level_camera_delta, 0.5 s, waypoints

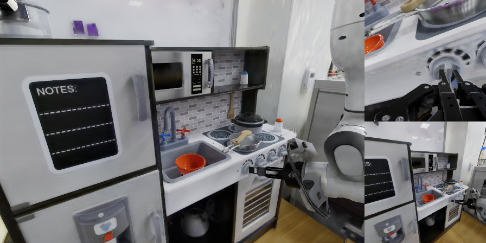R 239 377 539, -62 34 71, 78 41 48, 12. Camera 325, -1 32 95, 100 4 0

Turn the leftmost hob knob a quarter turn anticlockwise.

R498501502533492442488
